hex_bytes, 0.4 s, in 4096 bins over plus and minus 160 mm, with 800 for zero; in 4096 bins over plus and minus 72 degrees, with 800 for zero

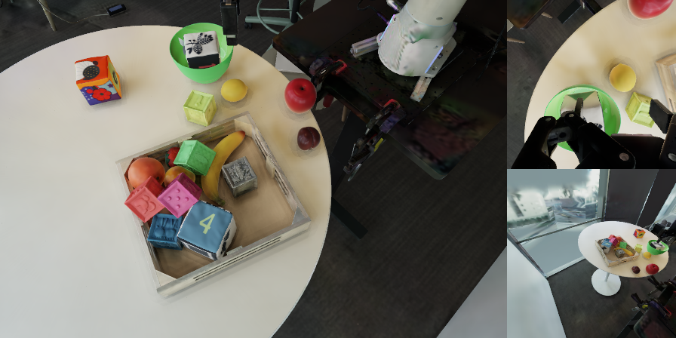R -42 483 572, 1 100 -3, 0 -3 -100, 83. Camera 648, 0 89 45, 100 0 0

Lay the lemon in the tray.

83A98FACA8037F68630E7
